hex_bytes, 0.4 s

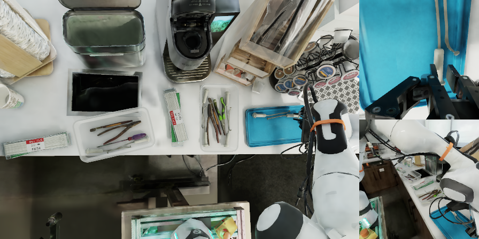R 660 846 71, -2 98 20, -1 -20 98, 21. Camera 891, 16 98 6, 99 -16 0

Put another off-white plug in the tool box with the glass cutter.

8087E287C800800800C1D
